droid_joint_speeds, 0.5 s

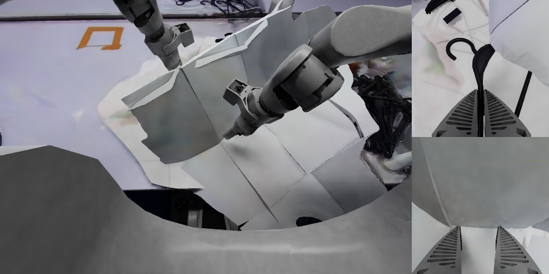R joints 20 -57 -111 -146 123 -41 -62, 217 -68 162, 33 18 -93, 75 -64 15, 76. L joints -19 47 96 -102 -70 63 -8, 460 122 179, 31 -20 -93, -85 -50 -18, 11. Base. Head 0 59. Camera -109 26 653, 51 1 -86, 0 -100 -1

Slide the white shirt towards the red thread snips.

[0.00, 0.00, 0.00, 0.00, 0.00, 0.00, 0.00, 0.35, -0.09, 0.30, 0.12, -0.16, 0.20, -0.10, -0.23, 1.00, 0.000, 0.000, 0.000, 0.00, 0.00]
